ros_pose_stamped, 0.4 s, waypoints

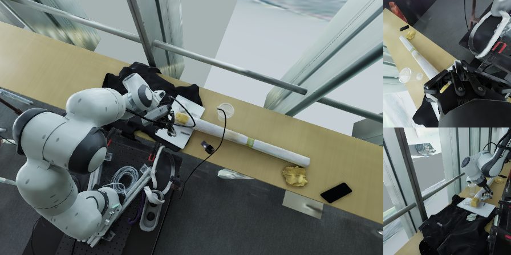R 456 -165 212, -27 -60 -75, -68 67 -29, 19. Camera 229 -366 1270, 25 9 -96, 36 -93 0
pose: {position: {x: 0.4563, y: -0.1649, z: 0.2125}, orientation: {x: 0.316, y: -0.881, z: 0.252, w: 0.245}}
gripper: {position: 0.0190}

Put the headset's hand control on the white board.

pose: {position: {x: 0.4869, y: -0.1613, z: 0.1544}, orientation: {x: 0.419, y: -0.837, z: 0.282, w: 0.210}}
gripper: {position: 0.0000}
